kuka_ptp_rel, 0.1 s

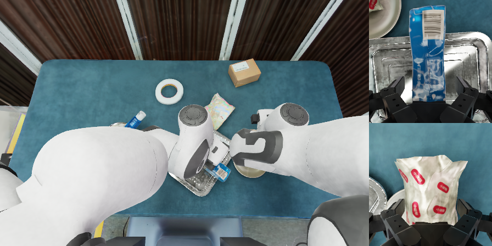R joints 14 14 -15 -152 12 165 -59, 412 -287 29, -1 -1 -100, 0 -100 1, 85. L joints -24 21 -15 -137 -14 156 59, 370 -85 45, -12 -15 -98, -77 64 0, 81. Camera 199 -19 834, 37 1 -93, 0 -100 -1

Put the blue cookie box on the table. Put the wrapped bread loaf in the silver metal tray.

L: PTP_REL {A1 0.09, A2 -0.05, A3 -0.10, A4 -0.06, A5 -0.14, A6 -0.01, A7 0.15}
L: GRIP(39.9)
